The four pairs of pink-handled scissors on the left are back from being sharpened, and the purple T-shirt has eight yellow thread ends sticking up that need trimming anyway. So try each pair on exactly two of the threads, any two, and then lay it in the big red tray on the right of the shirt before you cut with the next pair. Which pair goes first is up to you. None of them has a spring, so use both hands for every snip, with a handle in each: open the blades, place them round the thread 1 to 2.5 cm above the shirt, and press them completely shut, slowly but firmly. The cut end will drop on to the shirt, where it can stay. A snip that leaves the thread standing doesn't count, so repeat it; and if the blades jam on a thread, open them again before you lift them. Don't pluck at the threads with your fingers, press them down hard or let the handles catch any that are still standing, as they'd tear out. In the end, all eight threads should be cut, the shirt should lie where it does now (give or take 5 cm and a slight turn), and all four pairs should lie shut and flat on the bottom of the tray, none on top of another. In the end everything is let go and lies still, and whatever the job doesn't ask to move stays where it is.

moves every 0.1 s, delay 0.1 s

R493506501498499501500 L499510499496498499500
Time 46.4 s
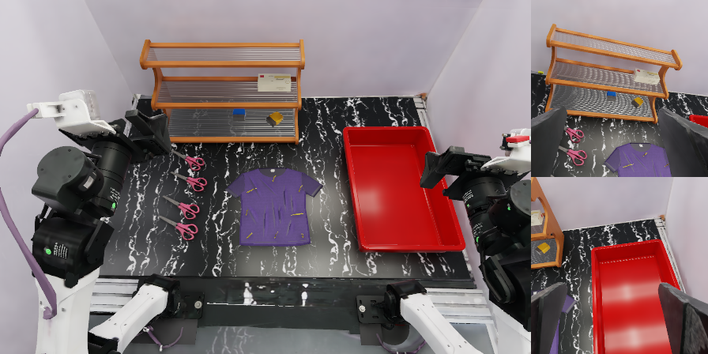C559 R592622338511509599599502488087 L448611353506495600596474493087

R487512502496498501500 L498521499493497497500
R479521504494498501494 L497535498487494495490
R481528506492502502494 L496545496484493493490
R493522506493507501495 L497533494488494494492
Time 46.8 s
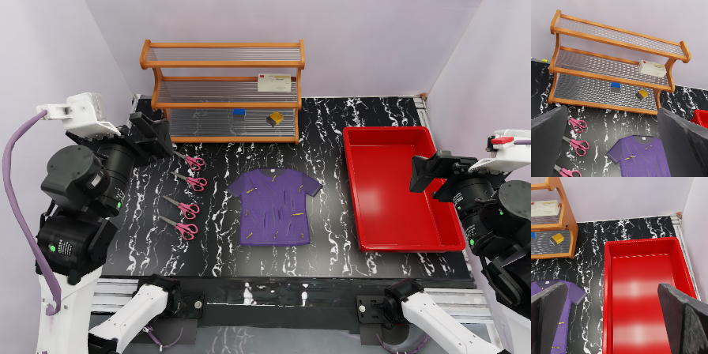C559 R585625338501512599600503499083 L447618354503503600596473498081

R496522506493509501494 L494535494487493493492
R494522505493508502495 L494537494487492493492
R488523503493504503500 L495537494487492493494
R482528504492503502494 L495543493485491492492
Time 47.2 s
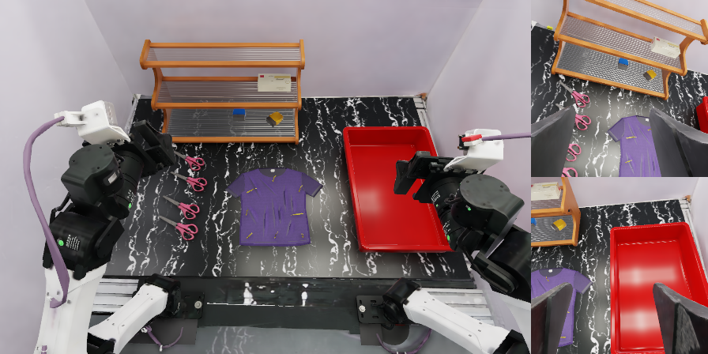C559 R579631340501520598600504498076 L446630354497518598595469508070

R480530506491503502494 L495544493484491492493
R480529505492502502500 L494540493485491492494
R478530506491502502494 L495542493484491492492
R478530505492502503494 L494543493484490492492
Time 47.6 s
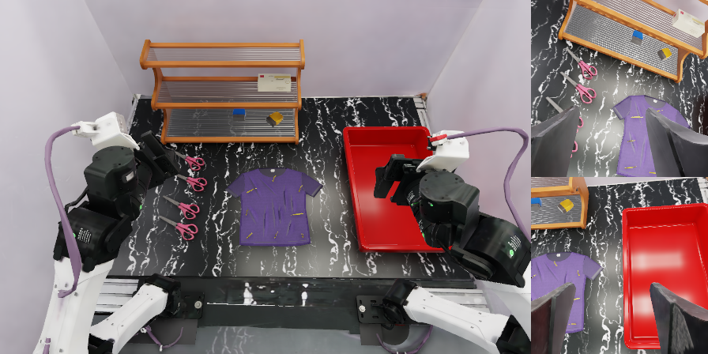C559 R571640342498529596600505500070 L446643353492534594592466520062

R479526504493501503500 L495541493485491492494
R478528504492501503494 L493544493485490492492
R477527505492500503495 L493544493484489492493
R477525504492500504500 L495541494485491492495
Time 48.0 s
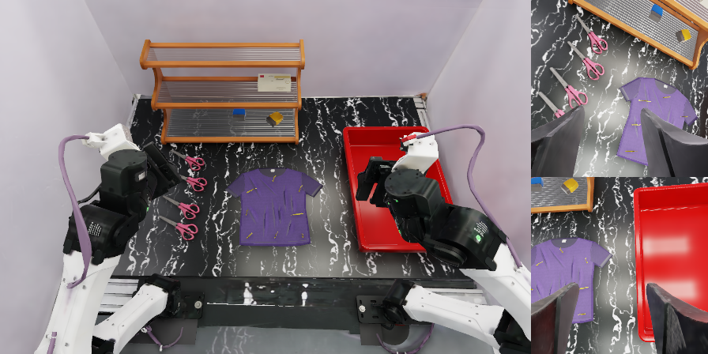C559 R563649344497537593600507501062 L445656351488548587588465532051

R473529503491498504494 L497542494484492492492
R470529503491497505494 L497544494484492491492
R471527503492497504500 L498541494485492492494
R469525503493497506494 L499543494484492491492
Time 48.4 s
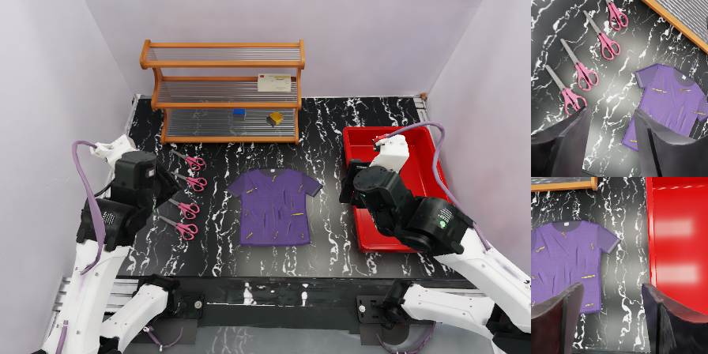C559 R555659347495547588600507502055 L443670350484563576583466545041

R467524504493496507494 L500543494484492491493
R469522504493497506500 L499540494485492491494
R467524505493496506494 L499541493485492491492
R466524505493496506495 L500542494485492491492
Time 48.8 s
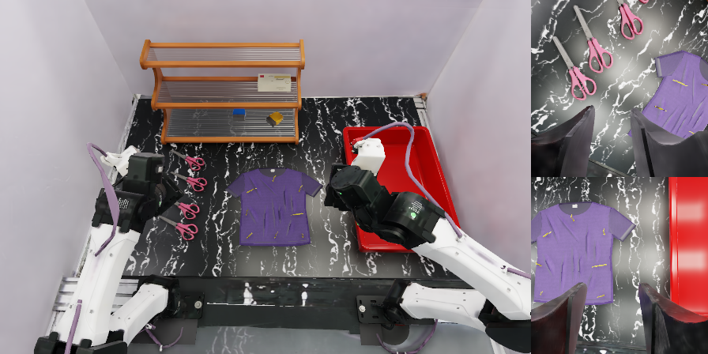C559 R547667348492555583600509504049 L442683349482576563577471557033

R468523505493496507500 L500540494485493492494
R468522504493497506494 L500542495486493492493
R469521504493497506494 L500541497488493492494
R469521504494497506500 L499544498489492492495
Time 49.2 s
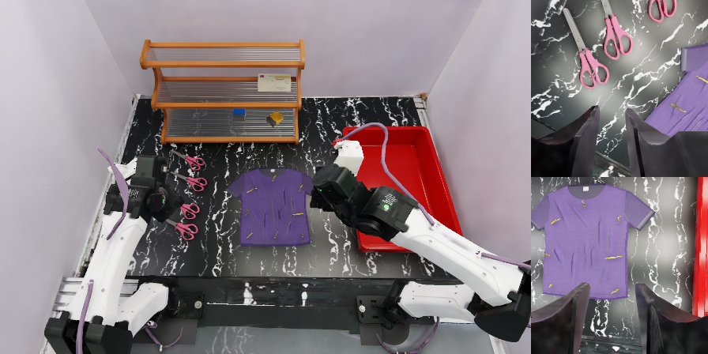C559 R539676350487562578599512507042 L441697346483587547571477567023

R476514503496497506500 L500531500493494494500
R477513502496497505500 L500530503496494495500
R477513502496498505500 L499530505498495495500
R476515503495498505500 L497535504498494496500
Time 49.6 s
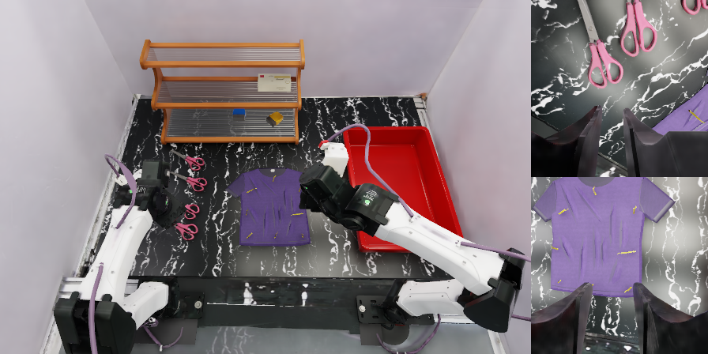C559 R533681351484566574599515508040 L441708345485592537567482572021

R480511503497498504500 L498527504498495496500
R483507502497498505493 L499521506501496497500
R485503502498499505493 L499516508503497498500
R486504502498499504495 L498518506503497498500
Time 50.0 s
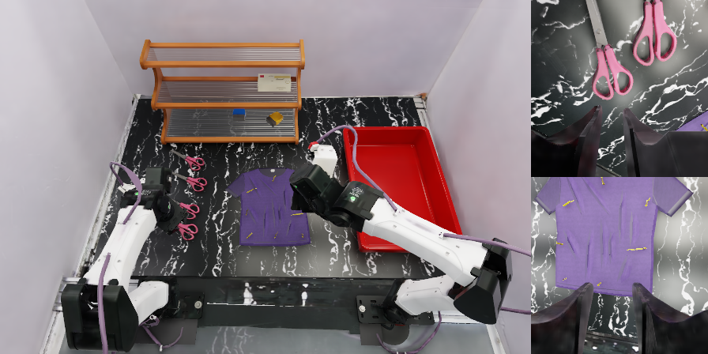C559 R527687351481570569598517509036 L440719344485594532563484576021

R487504503499499503500 L498517504501497498500
R488502503500499503500 L498513504502497498500
R489499503500499504500 L499509505502498499500
R489499503500500504500 L499508504502498499500
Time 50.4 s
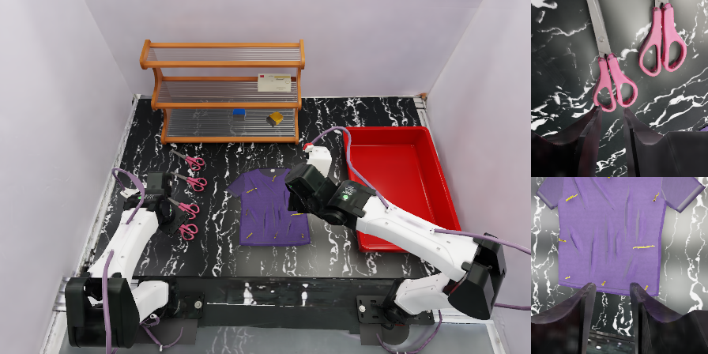C559 R525690352480572567598518510033 L439724344485594532562484577021

R489500502499500503500 L499508504
R489501503 L499509503
R489499503500499503500 L498509502
R491495503501499504500 L498506502
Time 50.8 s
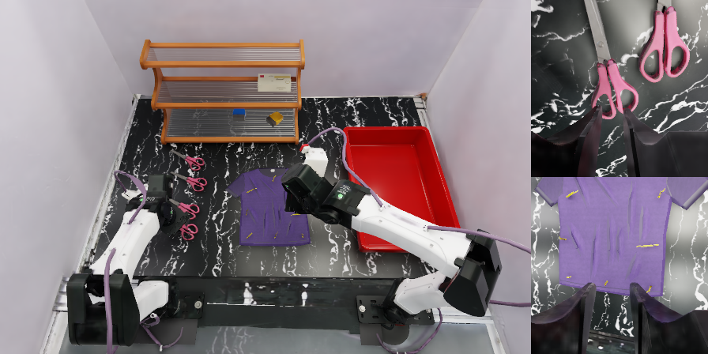C559 R523693352480573565598518510033 L439727345485594532562483577021

R492491503502499504500 L499502502
R494491503502500504500
R495491503502500503500
R496492503502500503500
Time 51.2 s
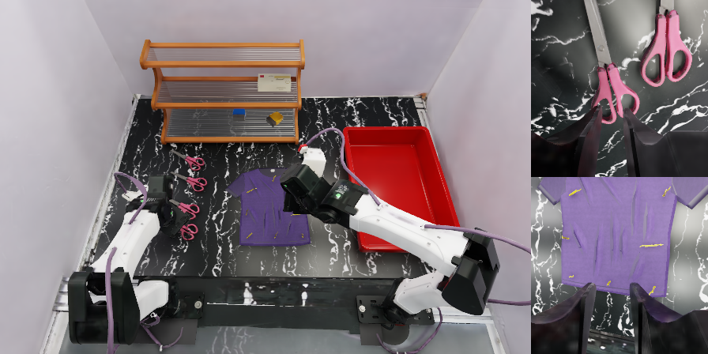C559 R522693352478573564597520510033 L439728345485593533561483577021

R496492502502500502500
R497492502
R498493502
R498494501
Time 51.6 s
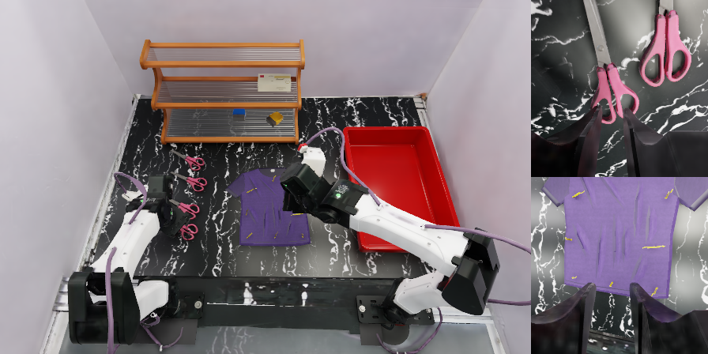C559 R521692352477573565597521511033 L439728345486593533561482577021

R499497500
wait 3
L500499497500499500500
L501498495501498500500
L502498493
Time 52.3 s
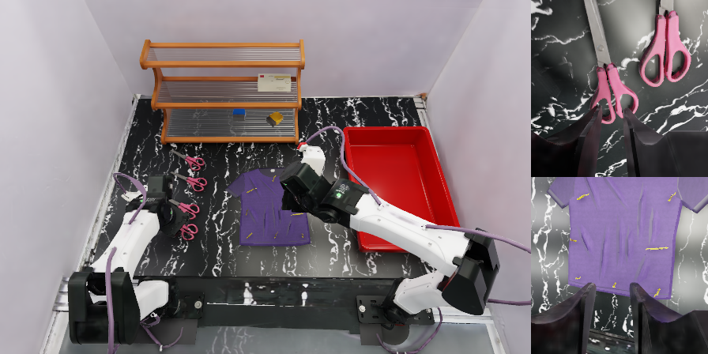C559 R520691352476572565597522511033 L439728345486593533560482578021

L502497491501498499500
L502498492
L501499492
L502500493
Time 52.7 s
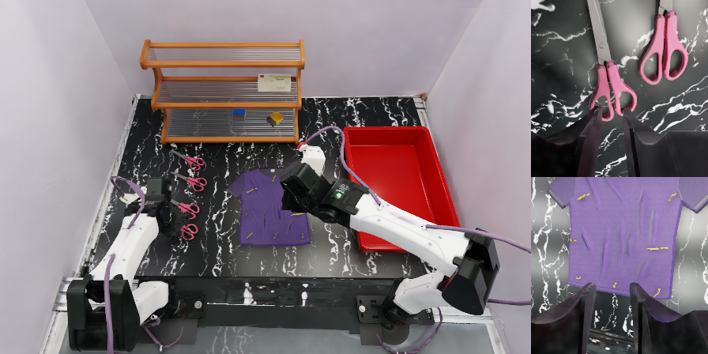C559 R520691352476572565597522511033 L439727345486593535558479579021

L502501493
L502501494
L502501494
L501500495
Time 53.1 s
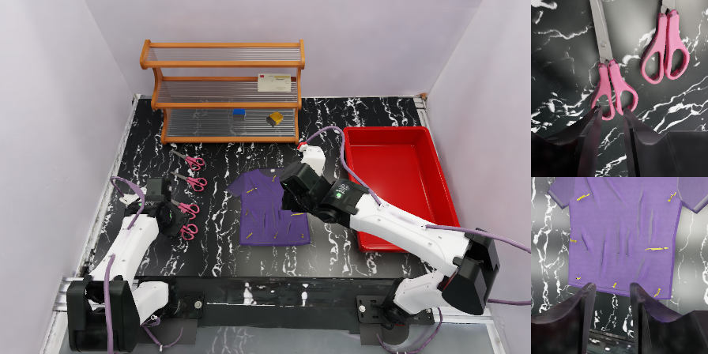C559 R520691353477572565597522511033 L439727344486593534557479579021

L500500496
L500500498
hold
hold
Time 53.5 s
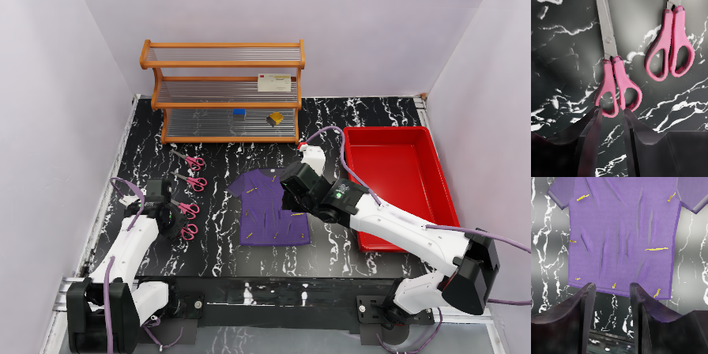C559 R521691353477572566597522511033 L439727343486593533557480579021

hold
L501500499
L501501498501501501500
L501504497499501501500
L501507496497501501500
L500510496494500501500
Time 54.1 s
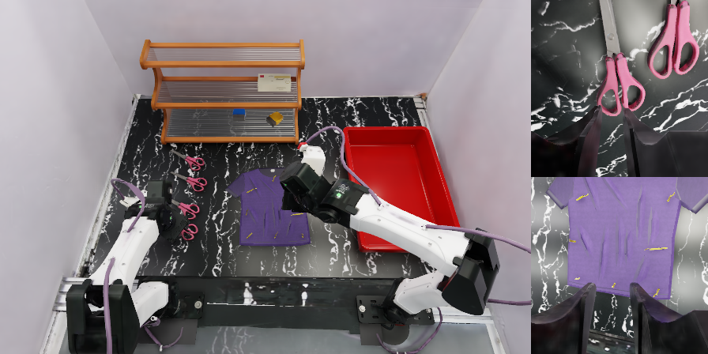C559 R521691353477572566597521511033 L440728342486593533558481579021

L499514495491500501500
L499516494490500501500
L499514494491500501500
L499511496493500501500
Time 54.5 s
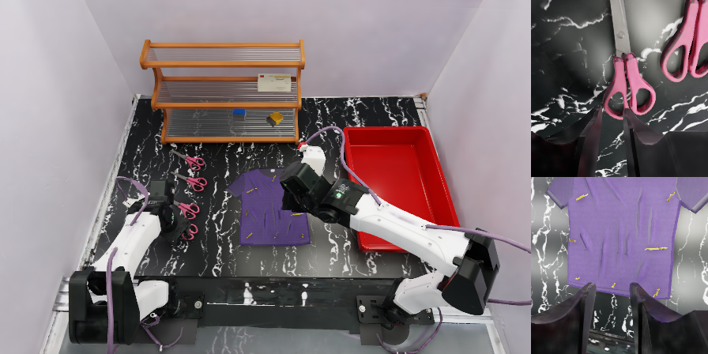C559 R521691352477572565597521511033 L440731340486596526558487580021

L499507497496500501500
L499507497495500501500
L499508497495500501500
L499508497495500501500
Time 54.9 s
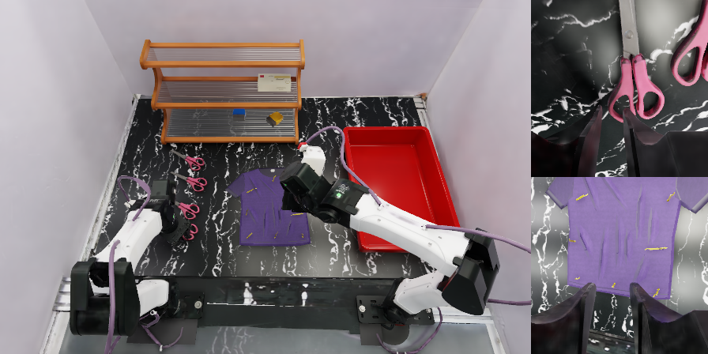C559 R521691352477572565597521511033 L440733339486597522558490581021

L498507497496500501500
L498505498497500501500
L498504499
L499504499
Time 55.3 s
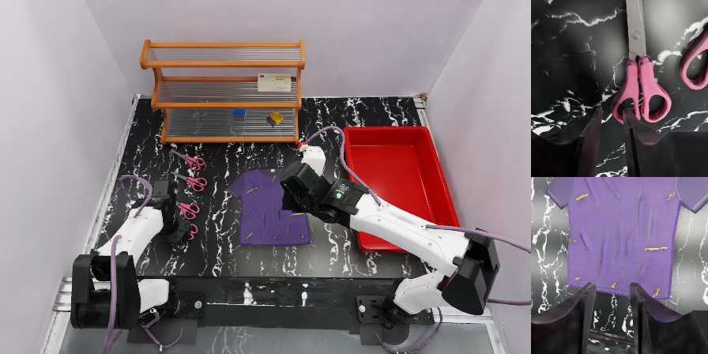C559 R521691352477572565597521511033 L440735338486597518558493581021

L499503499
L498503500
L498502500
L499503500
L499502500
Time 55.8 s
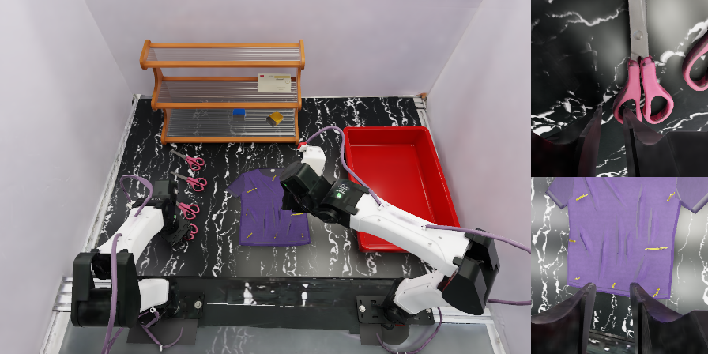C559 R521691352477572565597521511033 L440736338486598517558495581021

hold
hold
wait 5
L499501501500500501479
L499501501500500501479
